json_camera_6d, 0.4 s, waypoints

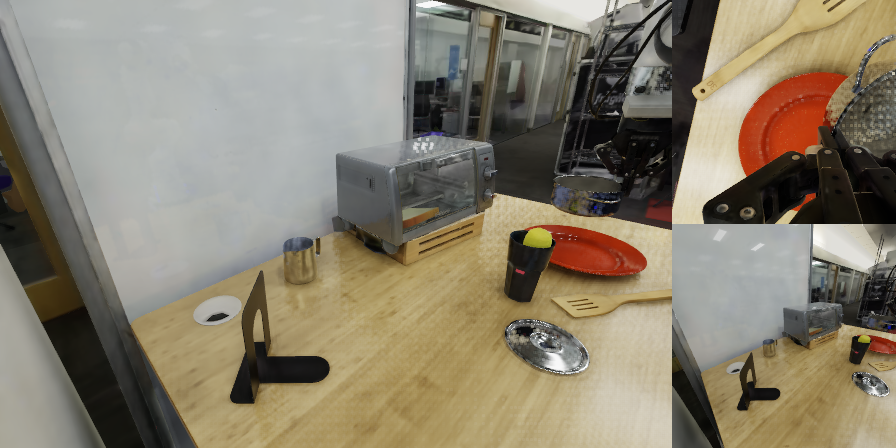R 558 -67 629, 5 91 42, -89 -15 43, 4. Camera 419, -3 -91 -41
{"arm": {"position": [0.558, -0.067, 0.629], "rotation": [-0.454, 0.392, -0.800, -0.890, -0.152, 0.430], "gripper": 0.004}}

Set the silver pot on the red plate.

{"arm": {"position": [0.633, -0.005, 0.746], "rotation": [-0.499, 0.367, -0.785, -0.866, -0.179, 0.467], "gripper": 0.000}}
